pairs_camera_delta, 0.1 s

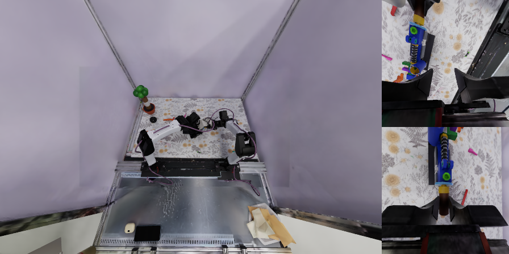R 155 -5 1015, -76 12 64, 4 -97 22, 26. L 28 51 907, 46 29 84, 31 83 -46, 60. Camera 972, 0 -50 -87

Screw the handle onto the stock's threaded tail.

R: position x=+0 y=+13 z=-5 rotation rx=-17.1 ry=-0.7 rz=+0.2 grip=-26 | L: position x=+0 y=+0 z=+0 rotation rx=-0.1 ry=-0.1 rz=+0.0 grip=-1
